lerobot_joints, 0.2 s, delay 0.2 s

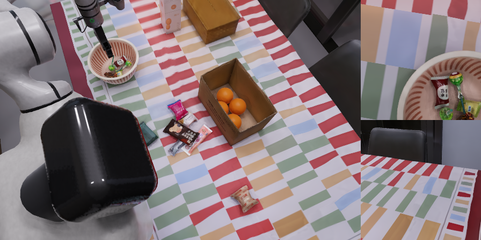R joints -3 111 -33 -76 -111 -89 99, 335 -401 150, 74 35 -57, 41 -91 -2, 62. L joints 22 -63 81 87 105 82 -167, 106 536 124, 1 0 -100, 17 -99 1, 33. Camera 130 -93 829, 15 36 -92, 92 -38 0
{"right_j1.pos": -2.8, "right_j2.pos": 111.3, "right_j3.pos": -32.9, "right_j4.pos": -75.8, "right_j5.pos": -110.8, "right_j6.pos": -89.3, "right_j7.pos": 98.7, "right_grip.pos": 100, "left_j1.pos": 22.5, "left_j2.pos": -63.4, "left_j3.pos": 81.1, "left_j4.pos": 86.7, "left_j5.pos": 105.4, "left_j6.pos": 81.9, "left_j7.pos": -167.2, "left_grip.pos": 52}

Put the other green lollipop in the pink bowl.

{"right_j1.pos": -2.8, "right_j2.pos": 111.3, "right_j3.pos": -32.9, "right_j4.pos": -75.8, "right_j5.pos": -110.8, "right_j6.pos": -89.3, "right_j7.pos": 98.7, "right_grip.pos": 100, "left_j1.pos": 31.8, "left_j2.pos": -58.2, "left_j3.pos": 73.0, "left_j4.pos": 98.5, "left_j5.pos": 99.1, "left_j6.pos": 86.6, "left_j7.pos": -171.5, "left_grip.pos": 53}
